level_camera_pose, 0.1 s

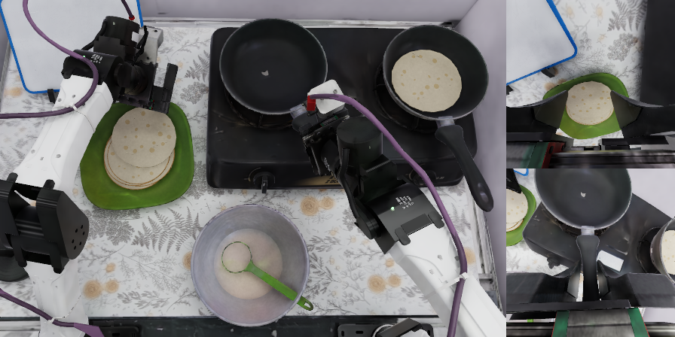R 141 651 235, -27 60 75, 89 -14 43, 30. L -211 775 366, 10 92 39, 97 -1 -24, 92. Camera 852, 3 96 26, 100 -3 0
R535663309473560575589486543030 L447694342510592539597499476092

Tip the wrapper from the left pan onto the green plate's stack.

R535663308472561574589486544000 L447694342509592539598499479092
